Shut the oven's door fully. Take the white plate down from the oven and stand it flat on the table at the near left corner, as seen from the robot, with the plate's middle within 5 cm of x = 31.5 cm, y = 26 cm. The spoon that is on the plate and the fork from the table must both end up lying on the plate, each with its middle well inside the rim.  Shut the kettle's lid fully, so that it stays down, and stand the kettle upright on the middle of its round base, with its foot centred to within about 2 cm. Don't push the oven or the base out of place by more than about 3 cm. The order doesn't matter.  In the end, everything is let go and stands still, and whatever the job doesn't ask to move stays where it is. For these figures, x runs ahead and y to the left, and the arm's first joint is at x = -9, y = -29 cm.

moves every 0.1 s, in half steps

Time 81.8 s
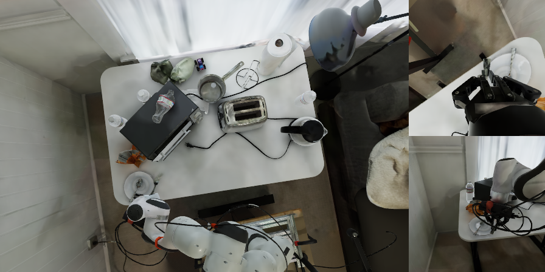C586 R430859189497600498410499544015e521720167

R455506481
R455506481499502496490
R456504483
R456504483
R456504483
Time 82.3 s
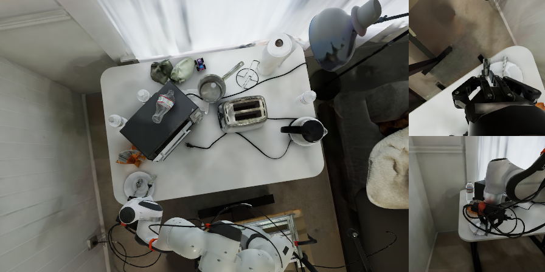C586 R421859186497600497410499544015e517724166

R458506482
R460508482
R466512483
R469514486
R475514489499502496490
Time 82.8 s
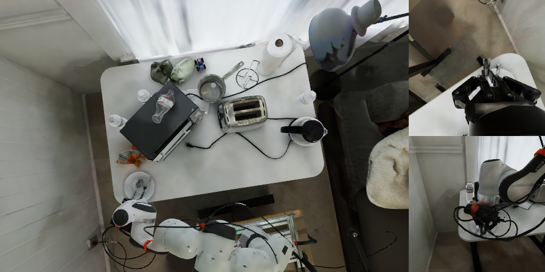C586 R414860183497600497410499543015e513727166

R480512492
R487510495
R493506495
R497504495
R499502494
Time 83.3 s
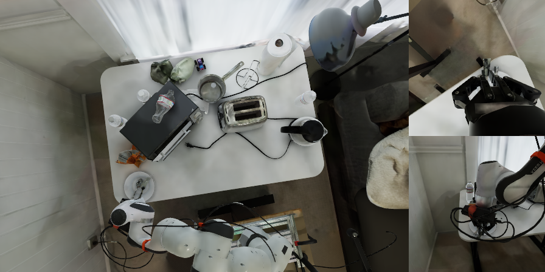C586 R412861182497600497410499543015e512729166

R501502494
R501502494
R501502496
hold
R501502504
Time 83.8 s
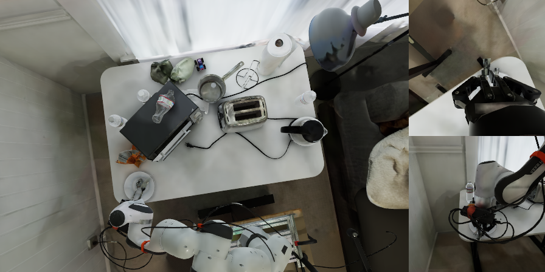C586 R412861181499600496410501544015e511730165

R501502506
R501500504
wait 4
R500504500
R500508500
R500512500
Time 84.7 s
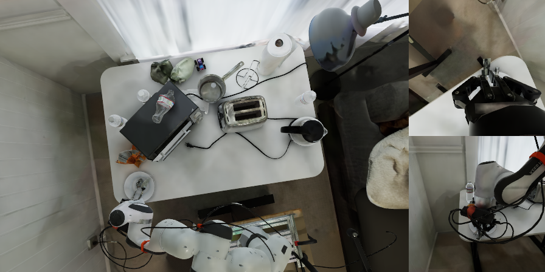C586 R412862182499600497410501544015e511730165

R500514500
R498512500
R498508502
R496506503
R496506503
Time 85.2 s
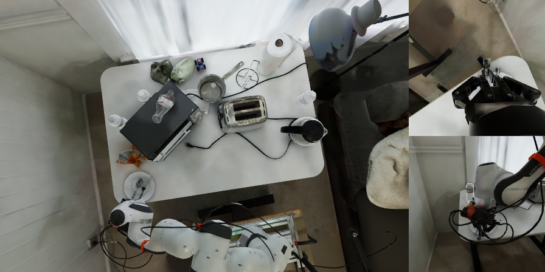C586 R412863182500600497410501544015e510731165

R496504501500502502514
R498504500500502502510
R498504500500500502510
hold
R496484501
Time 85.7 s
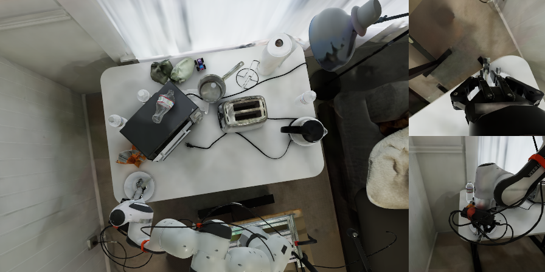C586 R413863182500600497411501545025e510731165

R496466501
R496434501
R502404498
R509374496500500500540
R515354493500498498540
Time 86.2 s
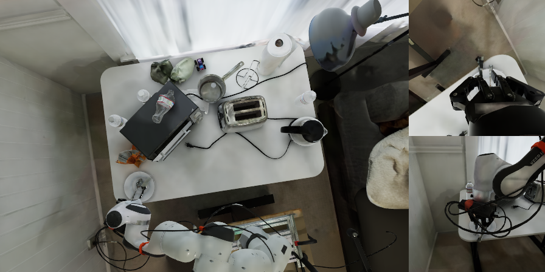C586 R409852183497600498411498546032e513727164

R521358492497498496540
R525372491497496496540
R527404490497494496538
R525432493497494496529
R525462493497494496520
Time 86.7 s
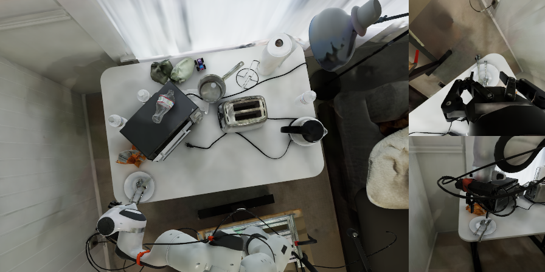C586 R409833183496600498412498547074e519718160

R525482493497494495510
R523490493497494495500
R523492493497494496500
R520492496497494496500
R519492494497494496500
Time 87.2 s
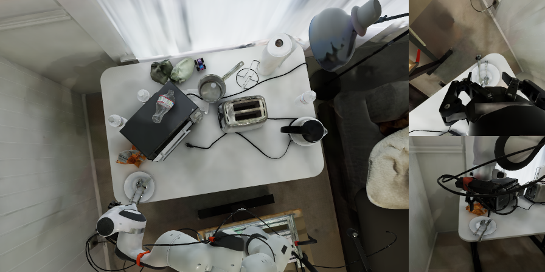C586 R410832182498600498411499546084e520718160

R520492496
R516492497
R512494498
R508496498
R504498499
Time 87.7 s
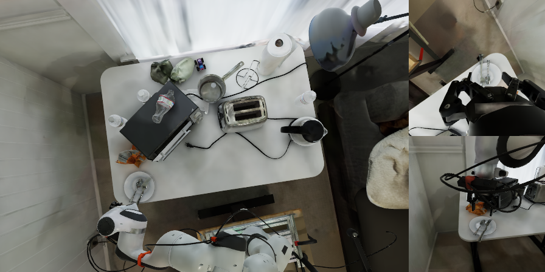C586 R412831182499600497410500545084e521717160

hold
hold
hold
hold
hold
hold
hold
hold
R496502501
R496502501
hold
hold
hold
R496502501
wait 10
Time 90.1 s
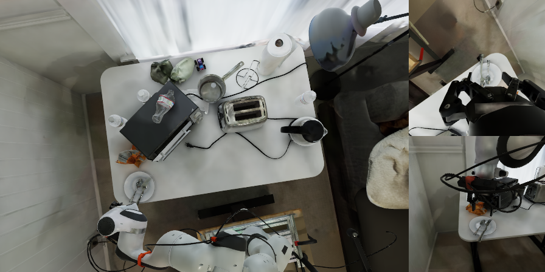C586 R412831182499600497410500545084e521716160

done
